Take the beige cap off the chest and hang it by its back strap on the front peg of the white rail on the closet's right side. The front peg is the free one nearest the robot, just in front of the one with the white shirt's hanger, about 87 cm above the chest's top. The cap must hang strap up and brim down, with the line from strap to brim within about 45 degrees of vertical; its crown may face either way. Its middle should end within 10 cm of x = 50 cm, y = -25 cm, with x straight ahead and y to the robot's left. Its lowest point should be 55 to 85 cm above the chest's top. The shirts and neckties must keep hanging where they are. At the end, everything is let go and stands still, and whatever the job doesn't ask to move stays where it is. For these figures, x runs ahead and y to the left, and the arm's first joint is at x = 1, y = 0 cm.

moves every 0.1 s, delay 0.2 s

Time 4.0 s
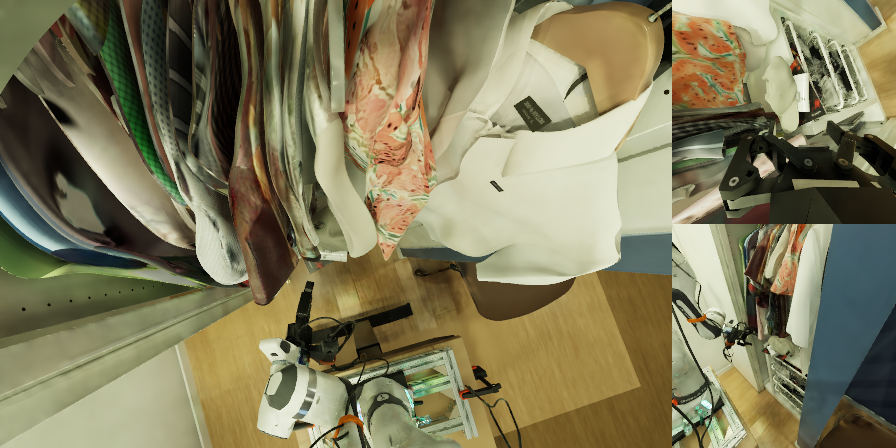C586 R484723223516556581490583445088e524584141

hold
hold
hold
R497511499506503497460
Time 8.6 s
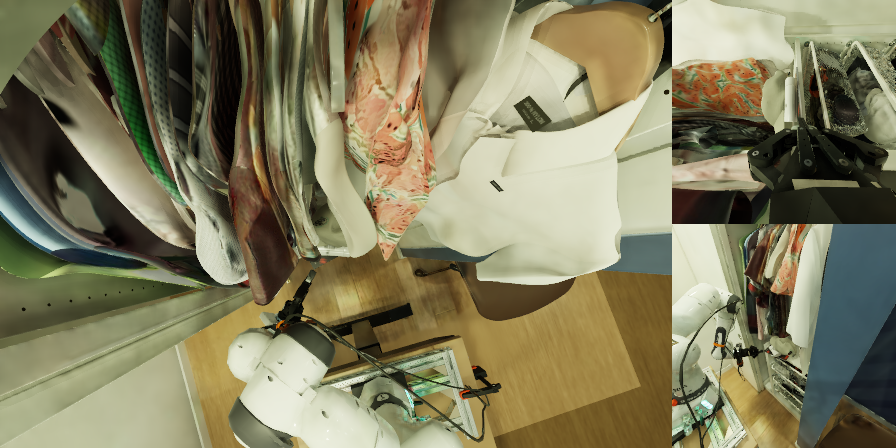C586 R484754231547494588503600505003e480643187

R489471496492479514500
R491468504492476515514
R495468510492475515508
R497472516494475515514
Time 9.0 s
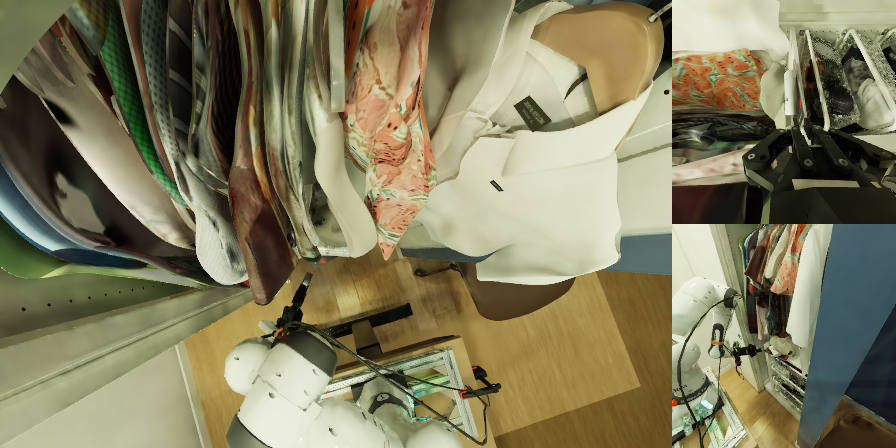C586 R480750230533504594495600498018e483633186

R497475520495474515508
R496481523498474516513
R495486524499474516506
R494492522500476515505
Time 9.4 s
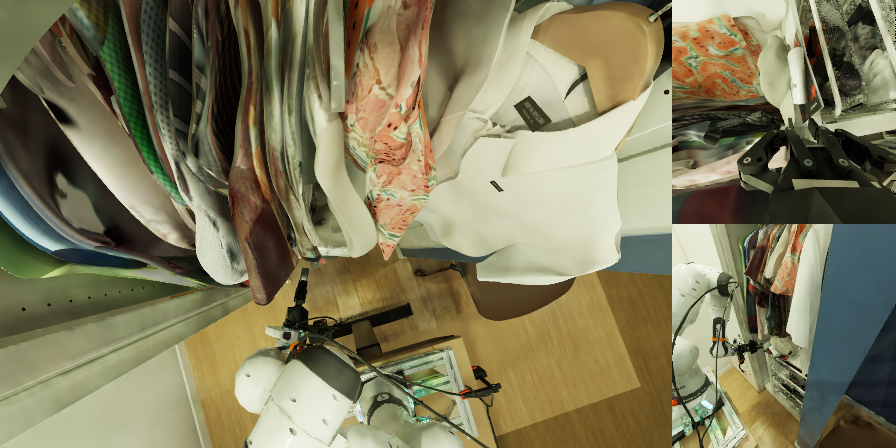C586 R477743237506511599484598490037e492619185

R493497519501479514500
R492499514501482513500
R493500507500487510500
R492500505500490509500
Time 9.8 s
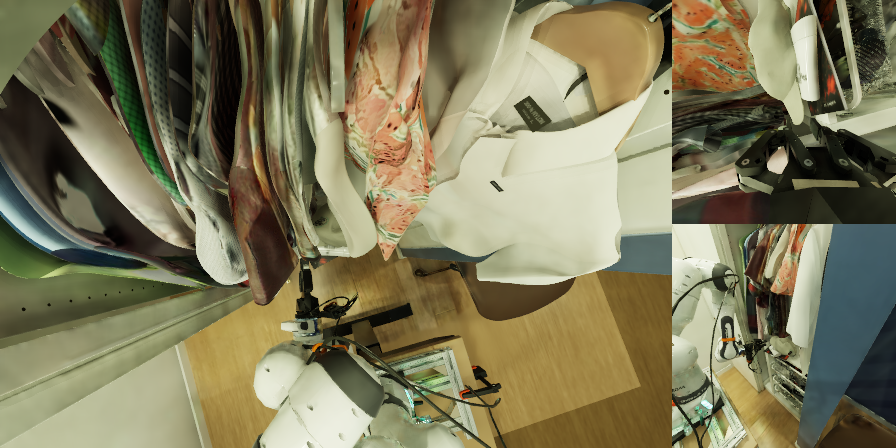C586 R477742244487509599477597488039e496616185

R492501503500492508500
R492501504500492508500
R493502505500492508500e495506501
R493503506501492508500e493507500
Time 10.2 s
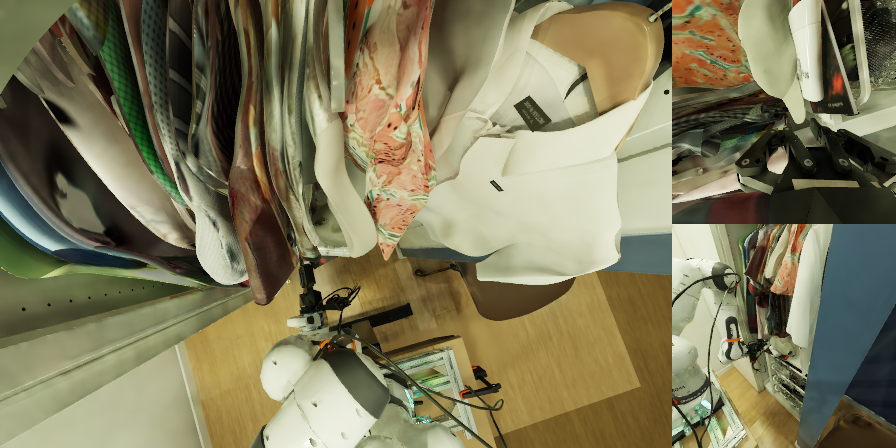C586 R476742246481508598474596487039e497616186

R492504506501492508500
R489505503500493507500
R490506500500494506500
R491507498499495505500
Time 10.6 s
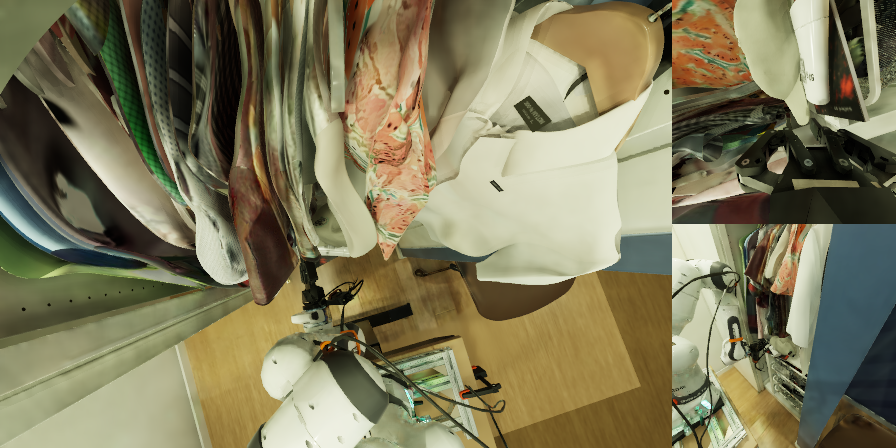C586 R476741249477506597472595488039e496616186

R492508497499495505500
R492507497499496505500
R492507497499496505500
R494506498499497504500
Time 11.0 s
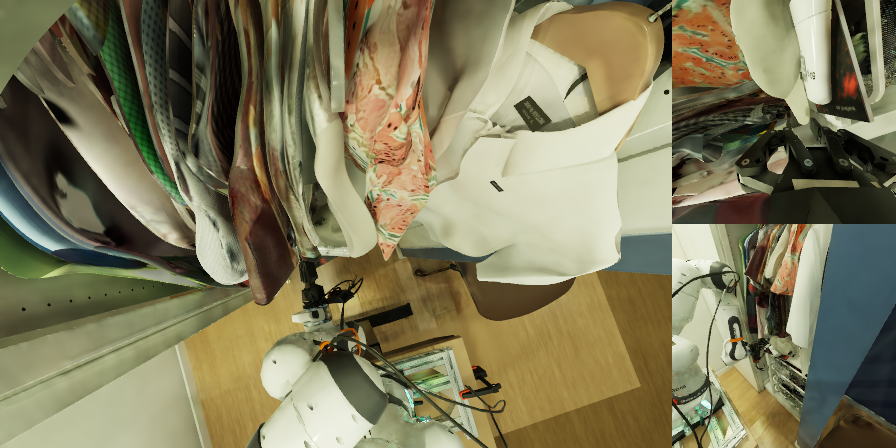C586 R475741249475506597470594487039e495617186

R497504499500498503500
hold
hold
hold
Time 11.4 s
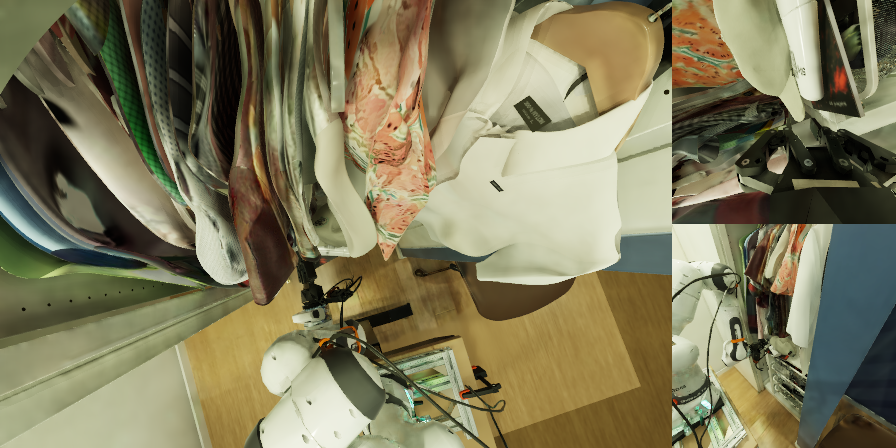C586 R473743249472506596468593485039e495618187

hold
hold
hold
hold
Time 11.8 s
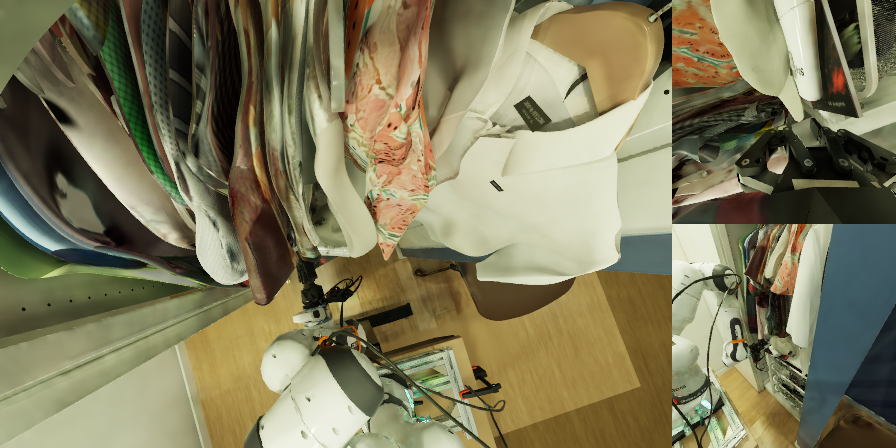C586 R473743249472505596467593486039e495619187

hold
hold
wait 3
R499499499
R499499499
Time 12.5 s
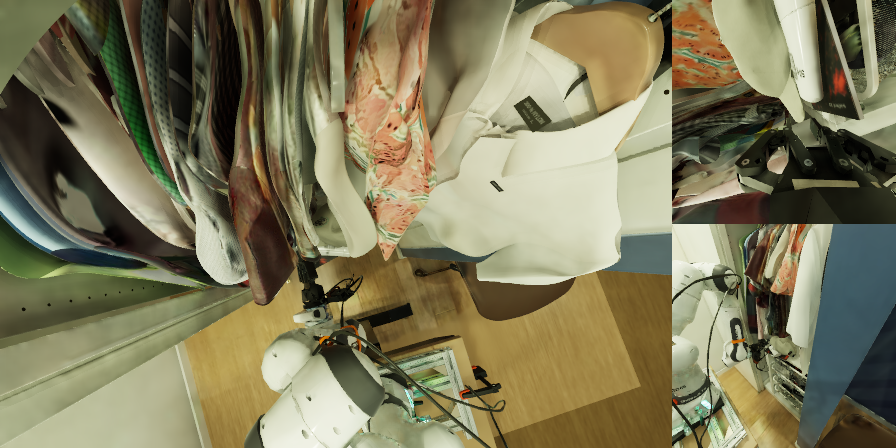C586 R474743249472505596467593486039e495619187

R497499506
R495500513
R495500519
R495502522e493500494
R497504520e489500491
R496505516
R494501508
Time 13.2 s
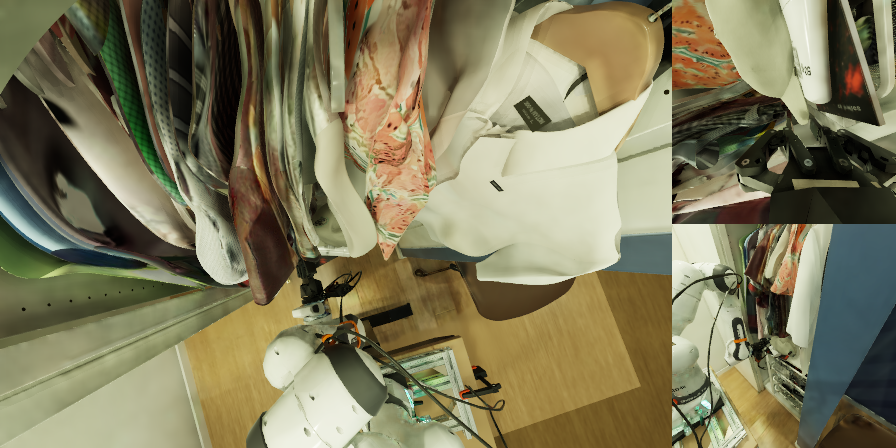C586 R473742255473504596467593487039e495619187

R495499503
R496496501e488492483
R498494501e488490480
R500494496498501500500
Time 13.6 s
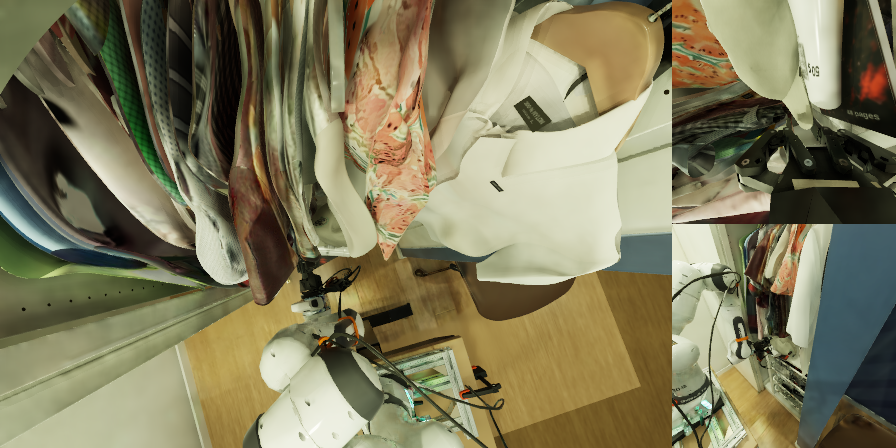C586 R472741257472504596468594487039e494618186

R504495491498504500500
R511497485498507500500
R516498481498509500500
R518498478498509500500
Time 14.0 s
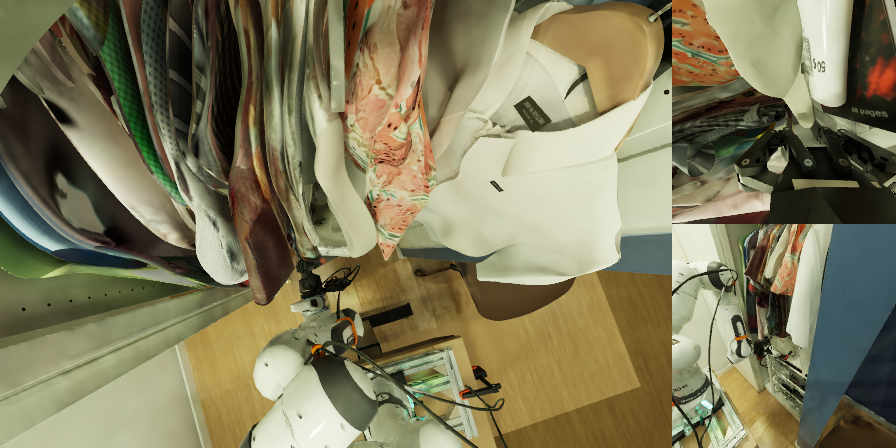C586 R473741256474504596468594487039e492617183

R519497478499510500500e491494485
R520495478500510501500e491495486
R519493478501509501500
R517493479501508501500
